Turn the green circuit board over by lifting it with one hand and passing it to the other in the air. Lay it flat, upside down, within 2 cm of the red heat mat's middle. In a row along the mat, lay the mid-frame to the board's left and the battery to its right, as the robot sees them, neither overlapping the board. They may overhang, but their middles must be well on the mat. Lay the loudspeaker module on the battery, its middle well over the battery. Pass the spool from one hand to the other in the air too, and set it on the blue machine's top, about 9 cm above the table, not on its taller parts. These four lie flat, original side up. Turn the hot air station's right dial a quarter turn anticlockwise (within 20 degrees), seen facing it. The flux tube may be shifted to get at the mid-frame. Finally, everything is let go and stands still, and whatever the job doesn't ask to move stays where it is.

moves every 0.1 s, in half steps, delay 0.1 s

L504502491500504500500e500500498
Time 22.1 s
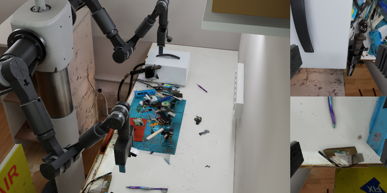C536 R479788529500600501478501402080e421778529 L524775739499600501482501402080e474771735

L514504470504510497500e499500494
R502498500 L524514438505522495500e496502491
R502498500 L528524402505532493500e493504485
L524536372505540493500e492506479
L511548347505548495500e489506476
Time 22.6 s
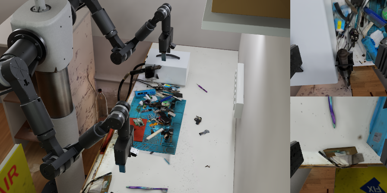C536 R479788529500600501478501402080e421778529 L530780723504600504463505407080e473772733

L491560324504552497500e488506472
L467572313502552500500e486506470
L440582312502552500500e483508469
L415586322502550502500e481508467
L396588338501546506500e481506467
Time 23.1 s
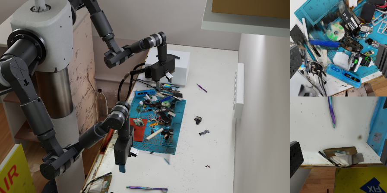C536 R479788529500600501478501403080e421778529 L523799675507600502425506434080e470774727

L389584362499542506500e481506469
L391576390499536506500e482506473
L403564416501528506500e485504477
L426546442501518504500e490502482
L457524468500510502500e494500489
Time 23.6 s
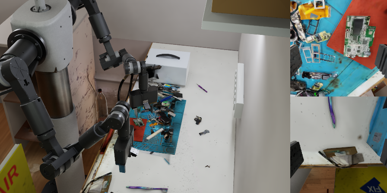C536 R479788529500600501478501403080e421778529 L496820644500600500407500462080e465775720

L486506491e497500496
hold
L502494500
L502494498
L502496500
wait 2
L500498500500500498482
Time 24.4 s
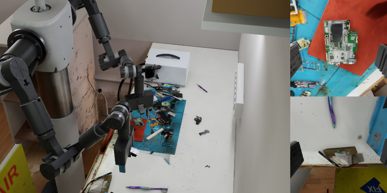C536 R479788529500600501478501403080e421778529 L492822642499600500406499465080e465775719

L500498500500500498482
L500498500500500500493
hold
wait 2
L498518500e496504501
L496552501500496500500e487514507
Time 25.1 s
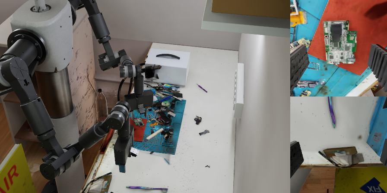C536 R479788529500600501478501403080e421778529 L492822641500600499406499465064e464775719

L495560503e484516510
L493532504e491510504
L496508503
hold
hold
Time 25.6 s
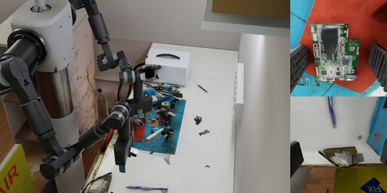C536 R479788529500600501478501403080e421778529 L491829641499600499407499464064e462778720

hold
L500500500500500500495
L500500500500500500495
L500500500500500500490
L500500500500500500490
L500500500500500500490
L500500500500500500490
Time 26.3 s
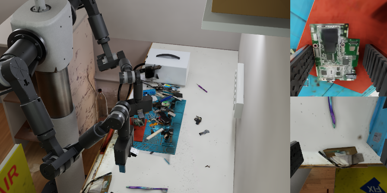C536 R479788529500600501478501403080e421778529 L491830641499600499407499464051e462778720

L500500500500500500490
L500500500500500500490
L500500500500500500490
L500500500500500500495
L500500500500500500495
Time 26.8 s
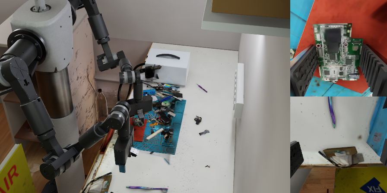C536 R479788529500600501478501403080e421778529 L491830641499600499407499464045e462778720

L500488500500500500495
L500476500500500500505
L500472498
L502472498
L502470498
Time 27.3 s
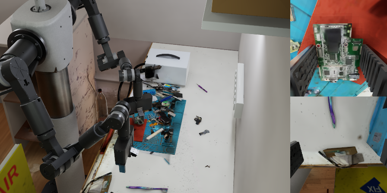C536 R479788529500600501478501403080e421778529 L491826642500600500407500464045e463777719

L502470500
L502470498
L502470498
L500470498
L500470498
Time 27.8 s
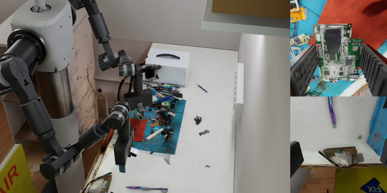C536 R479788529500600501478501403080e421778529 L491819642500600501407500463045e464775718

L502470498
L502472498
L502486500
L500496500
hold
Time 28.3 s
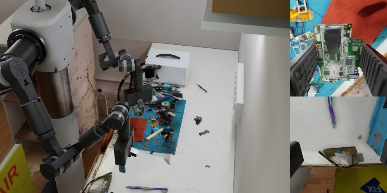C536 R479788529500600501478501403080e421778529 L491813642500600500407500463045e465774717

hold
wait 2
L500500500500500502500e502498498
L501504506502504508500e504496499
L502506512501508514500e507496503
L501508516499510523500e509494506
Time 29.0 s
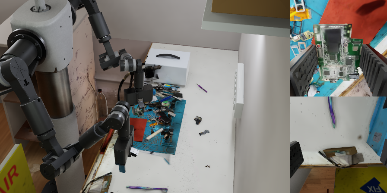C536 R479788529500600501478501403080e421778529 L491814643496600500406496466045e466773717

L500508520496512529500e512492508
L499504523493516534500e514492509
L496498521486518540500e516490509
L495490515478518543500e516488509
L494478511471518545500e519486510
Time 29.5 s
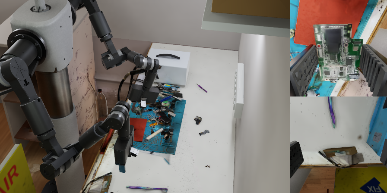C536 R479788529500600501478501403080e421778529 L488814647464593495408464483045e469771718

L495462505461518547500e519484510
L498448500453516547500e519484510
L503434495444514545500e519484510
L511418492433510543500e517484511
L518404490426504538500e514484509
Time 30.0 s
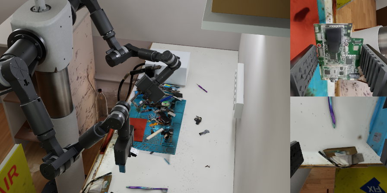C536 R479788529500600501478501403080e421778529 L486800647427561469432430524045e473767721

L527394492423500533500e514486509
L536386496420494527500e514484509
L548382504417488522500e512486508
L554386513420484517500e511484506
L557390519426482516500e513484503
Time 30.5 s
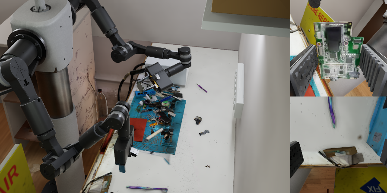C536 R479788529500600501478501403080e421778529 L495771646419505441447452570045e476764723

L556398525429480513500e511484504
L555410529437478509500e509488502
L549424530446480507500e506490501
L541440528458482505500e506492501
L529458522470486502500e502496502
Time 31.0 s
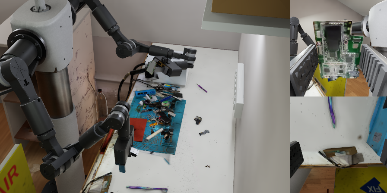C536 R479788529500600501478501403080e421778529 L508748653432462438436491576045e478761724

L517476513482492502500e502498502
L507490505494496501500e500498500
hold
hold
hold
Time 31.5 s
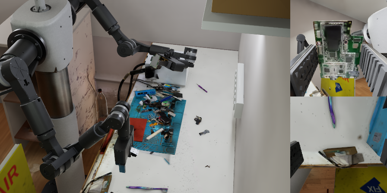C536 R479788529500600501478501403080e421778529 L512742655436454439431499573045e479760724

hold
R507498503500496498500e502498500
R529488512496486491500e508492500
R561474526490474482500e518484500
R587460543486462472500e529474500
R607444563482448465500e535468499
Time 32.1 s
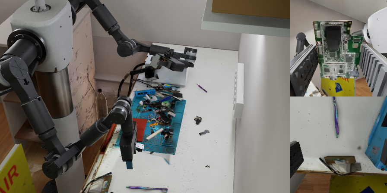C536 R489785532511599497491498400080e424775529 L512742655436454439431499573045e479760724

R620428585479438459500e540460498
R624412611476432454500e544452497
R617400637471426451500e546446496
R604392662469422449500e548438496
R582390683469420449500e548432494
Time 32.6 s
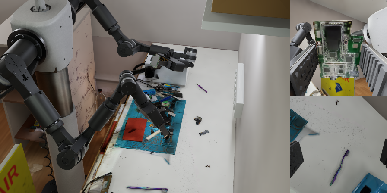C536 R520764561553585497545469416080e434764528 L512742655436454439431499573045e479760724

R553396695467418450500e545430492
R522410702465420452500e543426491
R492430694466424456500e539426492
R468446687469426458500e535426491
R451466666472432463500e530428489
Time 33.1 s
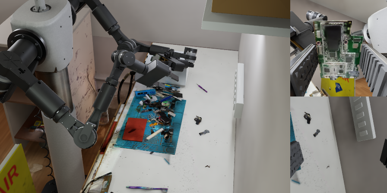C536 R528741613577557527563426476080e444747526 L512742655436454439431499573045e479760724

R438484644473438467500e527430490
R435498620475446470500e523434491
R436508595479454476500e517442494
R445512569482464483500e513452495
R459512546487474488500e509464496
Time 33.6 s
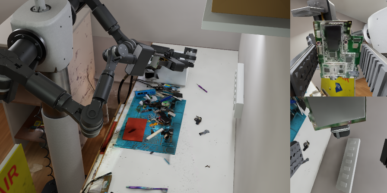C536 R512739645570546555541411522080e450731524 L512742655436454439431499573045e479760724

R477508525492486493500e505478497
R491504508497496496500e502492500
hold
hold
hold
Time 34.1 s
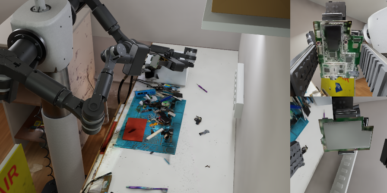C536 R508741650567545559535411529080e451727524 L512742655436454439431499573045e479760724

hold
R513506512e504500511
R534516536498498498500e511506534
R535518542e513508542
R516510525e507504523
R502502508
hold
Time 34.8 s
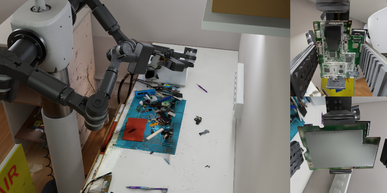C536 R513742656567545559534411530080e453727529 L512742655436454439431499573045e479760724

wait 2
R500500500498498498495
R502500500498498498495
R502500500500500500490
R500500500500500500490
R500502500500500500490
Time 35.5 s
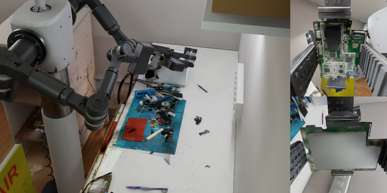C536 R513743656566545559533411531070e453727529 L512742655436454439431499573045e479760724

R500500500500500500490
R500500500500500500490
R500500500500500500495
R500500500500500500495
R500500500500500500495
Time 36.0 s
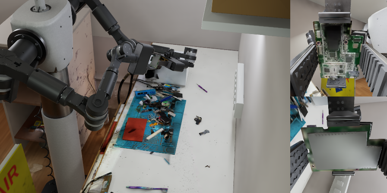C536 R513743656566546559533411531067e453727529 L512742655436454439431499573045e479760724

R500500500500500500505
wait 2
L500502500500500500518
L500502502500502500518
L500500502500500500507
hold
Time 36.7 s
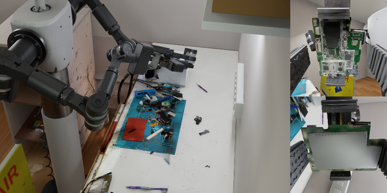C536 R513743656566546559533411531067e453727529 L512743655436454439432499573062e479760724

hold
hold
hold
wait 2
L500506498506502499500e505496503
L494528493520504496500e506498511
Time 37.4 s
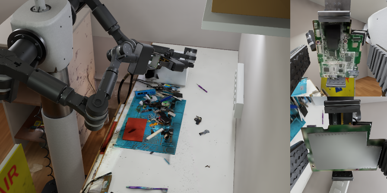C536 R513743656566546559533411531067e453727529 L512743655436454439432499573062e479761725

L489558488541508489500e508502519
L485588489560510483500e510502529
L489612494573508478500e512506536
L493638508584506474500e511508543
L502654528591502468500e510510547
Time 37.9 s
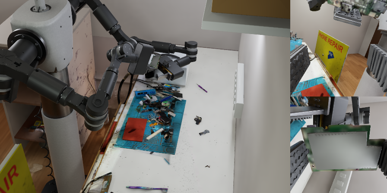C536 R513743656566546559533411531067e453727529 L509764653428498431435470570062e481761731

L512660547594498462500e509510551
L525656562593494456500e509510551
L536644576588492451500e509508551
L543620579575492449500e506506548
L547602578567492447500e504506546
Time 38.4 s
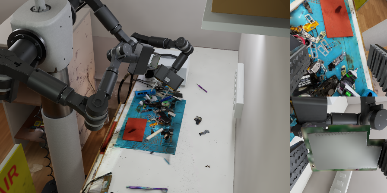C536 R513743656566546559533411531067e453727529 L516804666447574459415456530062e484763743

L545578566556492445500e503506542
L540558555544496448500e500506539
L529538539530500457500e500506531
L522526526521500465500e499504527
L512518516515500474500e500502518
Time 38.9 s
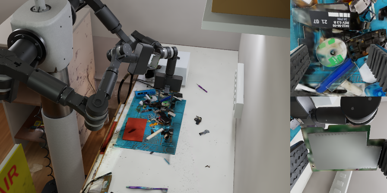C536 R513743656566546559533411531067e453727529 L527821680490599494401490511062e484764752

L506510509509502484500e500502510
L501504504503502493500e499502504
hold
hold
hold
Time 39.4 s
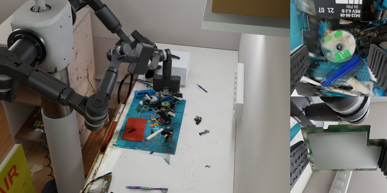C536 R513743656566546559533411531067e453728530 L528823682500600500401500511062e484765754

hold
R505510495499504504500e499506504
R518542486499512515500e499522515
R529582473498524527500e496542528
R530624459493536542500e493562542
R514654452491542553500e487576556
R489676449490546561500e478584562
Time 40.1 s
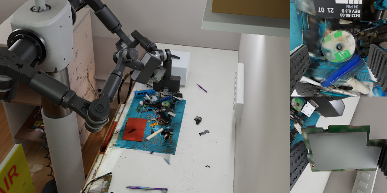C536 R519763648564564542559424525067e452737536 L528823682500600500401500511062e484765755

R458688446487546566500e471586567
R424684451486544568500e465584569
R397670458484542569500e463578569
R383640468483536563500e463566565
R383610480485528554500e465556556
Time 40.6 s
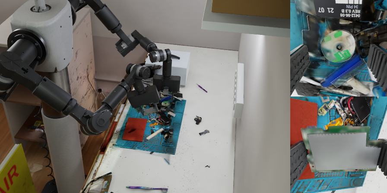C536 R503808633526596509597475498067e445756551 L528823682500600500401500511062e484765755

R404576490489520543500e472540543
R440542496493510526500e483522528
R478516501498504509500e492510512
R496504503
hold
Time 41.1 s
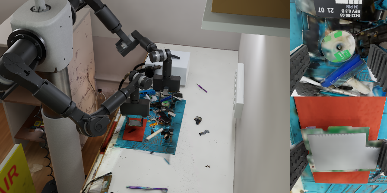C536 R487822630501600500599499487067e439764560 L528823682500600500401500511062e484765755

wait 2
R498514502e496504503
R499542506e489512508
R499550506e489514508
R496526503e495506505
R498506500
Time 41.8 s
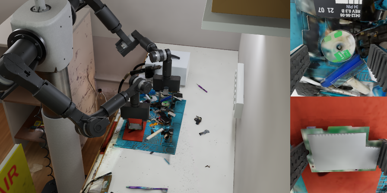C536 R487829631501600500599499486067e438766561 L528823682500600500401500511062e484765755

hold
hold
hold
R500500500500498500514
R500500500500498500505
R500488500
